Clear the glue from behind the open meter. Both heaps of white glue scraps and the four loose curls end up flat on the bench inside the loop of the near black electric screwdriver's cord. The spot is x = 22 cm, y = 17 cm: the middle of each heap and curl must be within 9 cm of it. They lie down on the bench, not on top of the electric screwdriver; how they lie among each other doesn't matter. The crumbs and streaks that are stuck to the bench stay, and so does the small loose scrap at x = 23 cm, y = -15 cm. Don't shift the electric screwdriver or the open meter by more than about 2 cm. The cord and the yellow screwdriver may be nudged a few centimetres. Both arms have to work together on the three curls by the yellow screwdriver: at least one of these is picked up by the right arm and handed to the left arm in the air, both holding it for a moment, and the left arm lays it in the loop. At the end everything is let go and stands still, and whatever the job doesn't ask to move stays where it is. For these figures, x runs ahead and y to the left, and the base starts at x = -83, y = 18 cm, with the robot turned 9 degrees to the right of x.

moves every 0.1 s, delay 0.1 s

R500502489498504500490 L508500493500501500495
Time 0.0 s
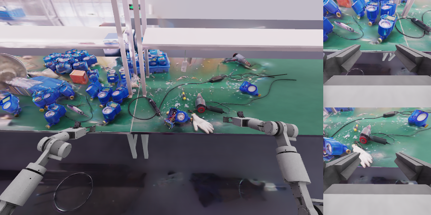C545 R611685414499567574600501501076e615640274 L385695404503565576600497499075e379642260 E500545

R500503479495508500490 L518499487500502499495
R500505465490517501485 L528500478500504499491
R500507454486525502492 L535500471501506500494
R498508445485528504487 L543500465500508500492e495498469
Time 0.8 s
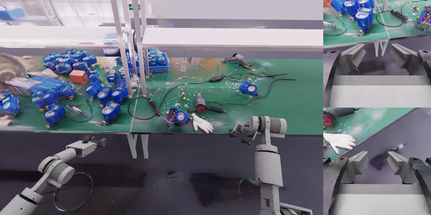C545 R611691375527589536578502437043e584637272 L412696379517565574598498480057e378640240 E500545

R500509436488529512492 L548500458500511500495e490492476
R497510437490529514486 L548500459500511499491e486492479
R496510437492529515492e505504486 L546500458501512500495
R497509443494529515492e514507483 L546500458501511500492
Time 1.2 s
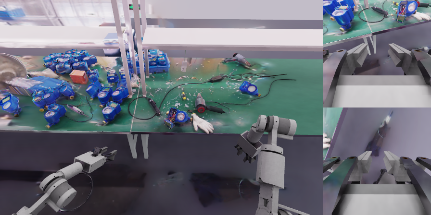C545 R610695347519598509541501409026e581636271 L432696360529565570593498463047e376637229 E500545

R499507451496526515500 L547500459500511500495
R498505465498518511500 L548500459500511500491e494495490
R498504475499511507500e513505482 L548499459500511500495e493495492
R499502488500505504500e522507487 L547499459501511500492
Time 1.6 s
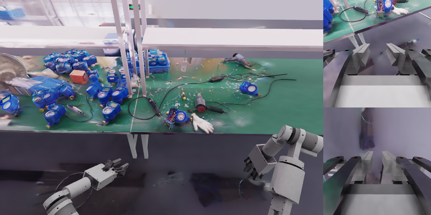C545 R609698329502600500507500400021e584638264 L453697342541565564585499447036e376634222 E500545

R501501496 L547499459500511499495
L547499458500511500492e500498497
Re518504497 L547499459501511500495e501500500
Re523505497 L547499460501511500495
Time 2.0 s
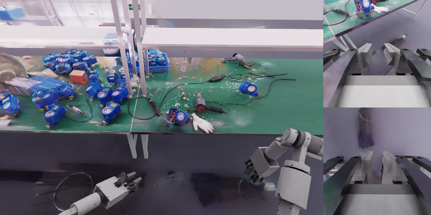C545 R609698327500600500504500400021e589639261 L473697323551565557575500434027e377632218 E500545

L547498460500510500500
L542498464500508500500
L537498470500507499500e507503505
Re524504498 L528498479500505499500e501505510
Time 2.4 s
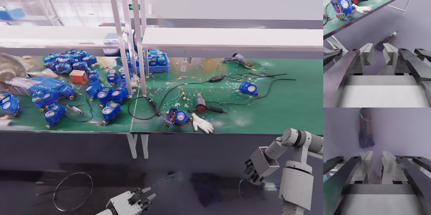C545 R610698327500600501504501400021e593640260 L491697306558565549565500424024e381632216 E500545

Re525504498 L519498486501503500500
L510498494
L504498500e500502505
L503498502e498503506
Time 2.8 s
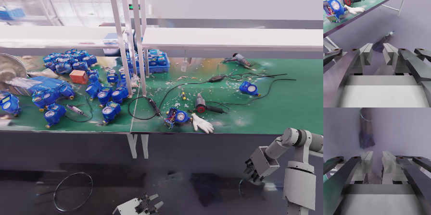C545 R610698327500600501504501400021e598641260 L497697300560565547562500421024e382632217 E500545

L502498502
L502498502
L502498502
hold
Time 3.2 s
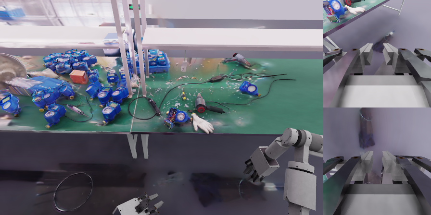C545 R609698327500600501504501400021e598641260 L497697301560565547562500421024e381633218 E500545

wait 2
B505501502
B510502503
B515503503
B518505503
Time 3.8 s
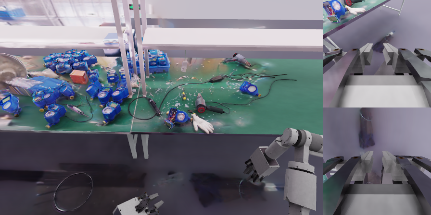C545 R609698327500600501505501400021e599641260 L497697301560565547562501421024e381633218 E500545

B519505503
B519506503
B519506504
B519506504
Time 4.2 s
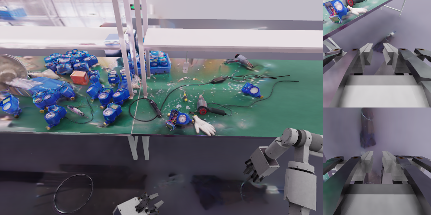C545 R611696325500600501504501400021e600639258 L499695300560565547561501421024e383631217 E500545

B520506504
B520505504
B520505503
B519505503
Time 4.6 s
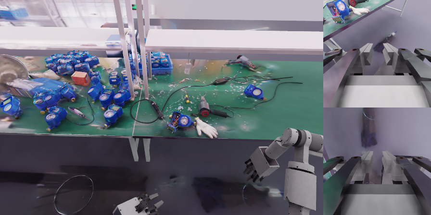C544 R611699330500600501505501400021e601642263 L500698303560565548562501422024e384634219 E500545

B519506503
B519506504
B519506504
B520506504
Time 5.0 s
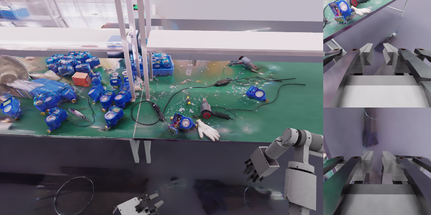C544 R612698328500600501505501400021e602642261 L501697301560565548562501422024e385633217 E500545

B520505504
B520505503
B519505503
B519506503
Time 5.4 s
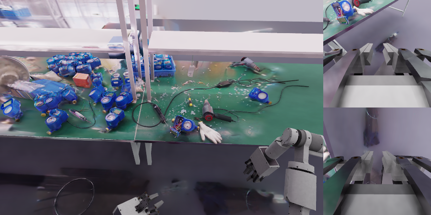C545 R611697325500600501504501400021e600640258 L499696300560565547562501421024e383632217 E500545

B519506504
B519506504
B520506504
B520505504
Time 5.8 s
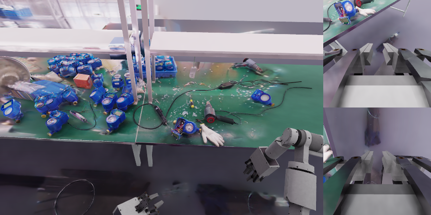C545 R609701327500600501505501400021e599645259 L497700301560565548562501421024e382636217 E500545

B520505503
B519505503
B519506503
B519506504
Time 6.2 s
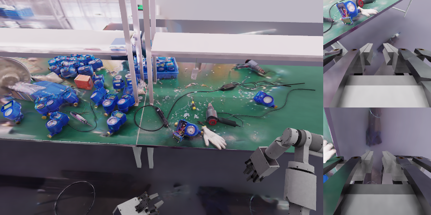C545 R609699327500600501506501400021e599643259 L498698300559565548562501422024e382634215 E500545

B519506504
B520505504
B520505503
B520505503
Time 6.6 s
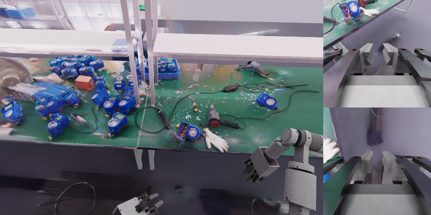C545 R609698327500600501505501400021e599641259 L497697300560565548562501422024e382633217 E500545

B519506503
B519506504
B519506504
B519505504
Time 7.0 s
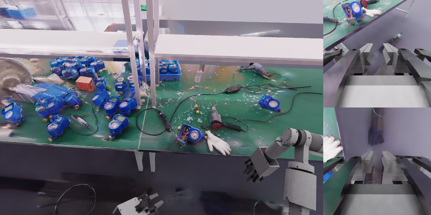C545 R608696327500600501505501400021e598640260 L497695301560565548562501421024e381631217 E500545

B519505503
B520505503
B520506503
B520506504
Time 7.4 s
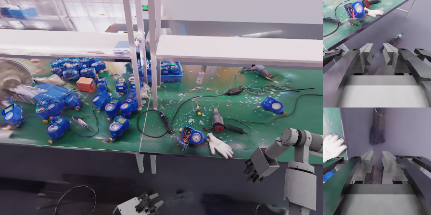C545 R609697327500600501504501400021e598640259 L497696301560565547561501421024e381632218 E500545

B520506504
B519506504
B519505504
B519505503
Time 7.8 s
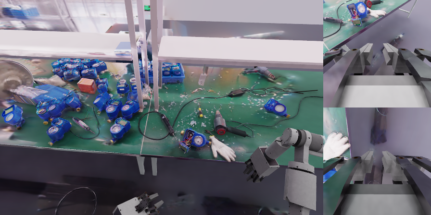C544 R610696328500600501505501400021e600639261 L498695302560565548562501422024e383631218 E500545

B519505503
B519505504
B520506504
B520506504
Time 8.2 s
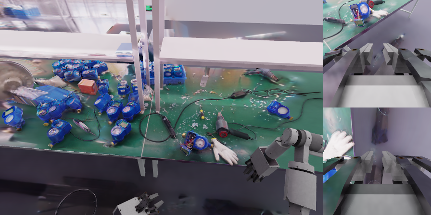C544 R611696329500600501506501400021e601639261 L499695301559565548563501422024e385631216 E500545

B520506503
B520506503
B519505503
B519505504
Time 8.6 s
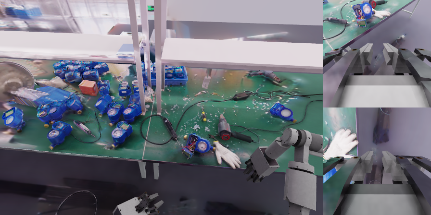C545 R612696322500600501504501400021e601640255 L500695296560565547562501421024e384631213 E500545

B519505504
B519505504
B519506504
B520506503
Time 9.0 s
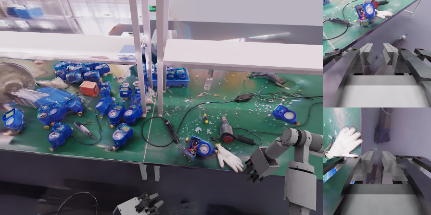C545 R609698328500600501505501400021e598641260 L497696302560565547562501421024e381632219 E500545

B520506503
B520506503
B520505504
B519505504
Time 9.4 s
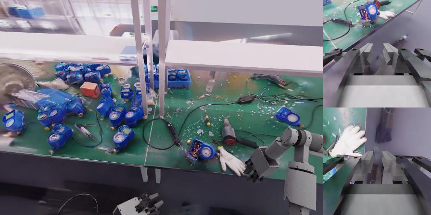C544 R610700332500600501507501400021e601643264 L499699303559565549563501423024e385635217 E500545

B519505504
B519505503
B519506503
B519506503
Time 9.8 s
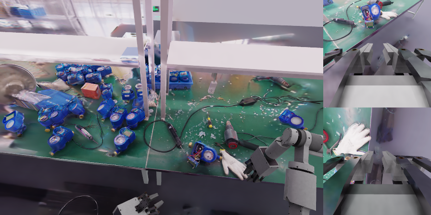C544 R612695330500600501505501400021e602638262 L501694303560565548562501422024e385630219 E500545

B520506504
B520505504
B520505504
B520505504
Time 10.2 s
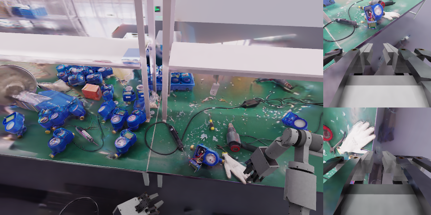C545 R609699327500600501505501400021e598642260 L497698301560565548562501421024e381634217 E500545

B519506503
B519506503
B519506503
B519505504
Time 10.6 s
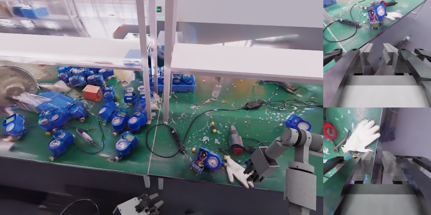C545 R609699328500600501505501400021e599642260 L498698301560565548562501421024e382634218 E500545

B520505504
B520505504
B520505504
B519506504
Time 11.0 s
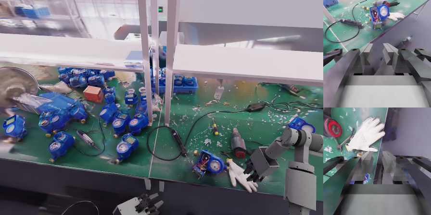C545 R608694326500600501505501400021e598637259 L497693300560565548562501421024e381629216 E500545

B519506503
B519506503
B519505504
B520505504
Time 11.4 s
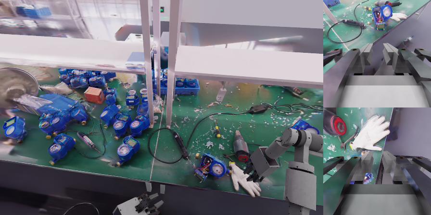C545 R610700329500600501506501400021e600643261 L499699301559565548562501422024e384635217 E500545

B520505504
B520505503
B520506503
B519506503
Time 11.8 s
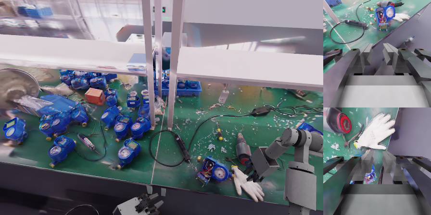C545 R608698325500600501504501400021e597642257 L496697300560565547561501421024e379633217 E500545

B519506504
B519505504
B519505504
B520505504
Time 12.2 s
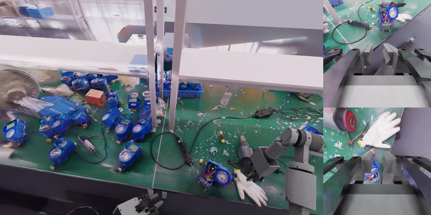C545 R610694332500600501506501400021e601638265 L499693305559565548563501422024e384629221 E500545

B520505503
B520506503
B520506504
B519506504
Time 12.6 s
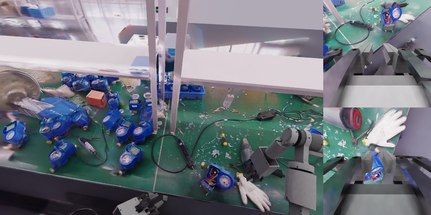C545 R609695326500600501505501400021e598638258 L497694300560565547562501421024e381630216 E500545

B519505504
B519505503
B519505503
B520505503
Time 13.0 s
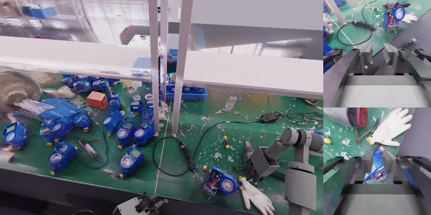C545 R610697328500600501506501400021e600640261 L498696301559565548563501422024e383632216 E500545

B520506504
B520506504
B520506504
B519505503
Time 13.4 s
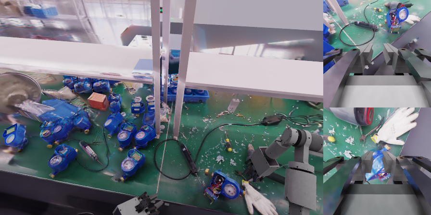C544 R611697328500600501504501400021e600640261 L499696303560565547561501421024e382632220 E500545

B519505503
B519505504
B519505504
B520506504
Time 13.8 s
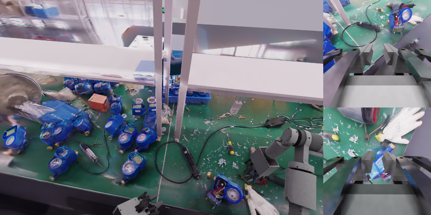C545 R608699326500600501505501400021e598643259 L497698299560565548562501422024e381634215 E500545

B520506504
B520506503
B520505503
B519505503
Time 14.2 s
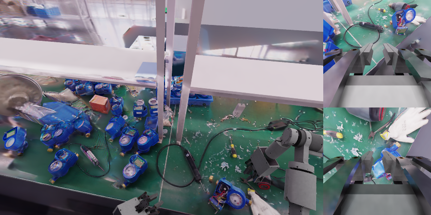C545 R610697326500600501505501400021e600640259 L498696300560565548562501422024e383632216 E500545

B519505503
B519505504
B519505504
B520505504
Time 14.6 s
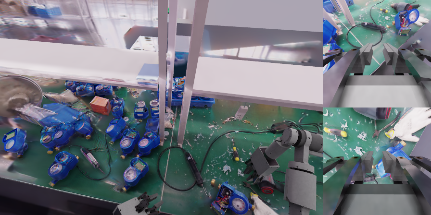C545 R609699327500600501505501400021e599642260 L497698301560565547562501421024e381634218 E500545

B520506504
B520506504
B520506503
B520505503
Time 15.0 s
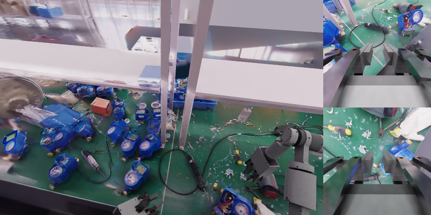C545 R608694326500600501504501400021e597637258 L496693300560565547562501421024e380629217 E500545

B519505503
B519505503
B519505504
B519505504
